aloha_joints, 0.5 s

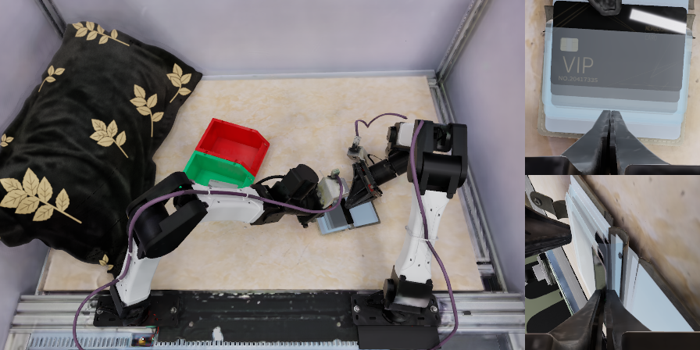R joints -9 134 82 -76 -52 -44, 276 -228 23, -25 85 -47, 11 -45 -88, 3. L joints -59 120 71 8 10 9, 245 -153 31, 23 -73 -64, -96 -30 0, 0. Camera -161 -34 953, 49 4 -87, 0 -100 -4
[-1.035, 2.089, 1.233, 0.146, 0.180, 0.159, 0.00, -0.156, 2.340, 1.437, -1.334, -0.910, -0.770, 0.04]

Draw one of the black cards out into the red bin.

[-1.035, 2.088, 1.231, 0.139, 0.172, 0.154, 0.00, -0.211, 2.376, 1.500, -1.417, -0.901, -0.847, 0.00]
